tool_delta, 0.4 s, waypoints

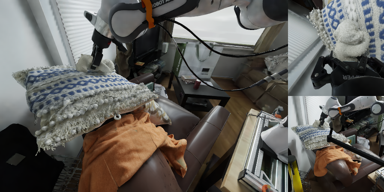R -242 207 544, -50 85 14, 27 31 -91, 89. Camera 716, 4 58 81, 100 -7 0

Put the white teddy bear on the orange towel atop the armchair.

R493499514501501499460
